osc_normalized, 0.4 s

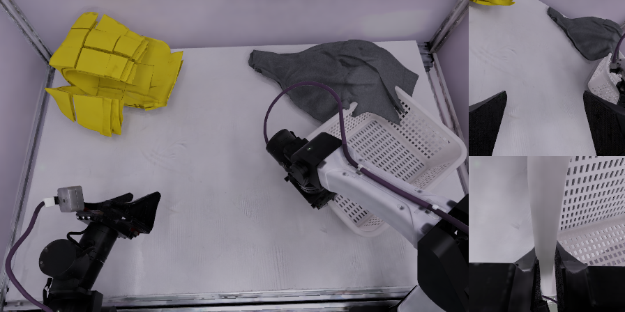R 262 -173 83, 17 -27 -95, 55 -77 32, 12. L 255 230 166, 94 -33 -12, -19 -77 61, 88. Camera 35 32 856, 40 0 -92, -3 -100 -1

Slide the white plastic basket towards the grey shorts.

[-0.005, 0.124, -0.031, -0.009, -0.005, -0.066, 1.00, 0.000, 0.000, 0.000, 0.000, 0.000, 0.000, -1.00]
